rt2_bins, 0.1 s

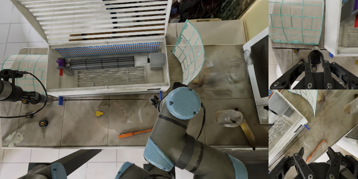R 337 -310 194, 0 0 -100, -68 -74 0, 87. L 415 332 119, 0 1 -100, 4 -100 -1, 40. Camera 295 -217 852, 21 4 -98, 0 -100 -5

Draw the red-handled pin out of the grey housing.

0 128 128 128 128 128 128 0 129 127 136 128 128 128 138
